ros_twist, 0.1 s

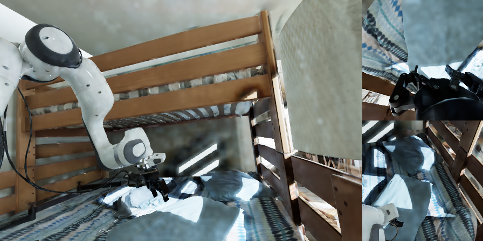R 439 368 231, 30 14 -94, -45 89 -1, 87. Camera 377 -393 502, 24 97 10, 97 -23 -9

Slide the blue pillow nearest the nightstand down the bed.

twist: {linear: {x: -0.001, y: 0.001, z: 0.003}, angular: {x: 0.00, y: 0.00, z: 0.00}}
gripper: {position: 0.087}
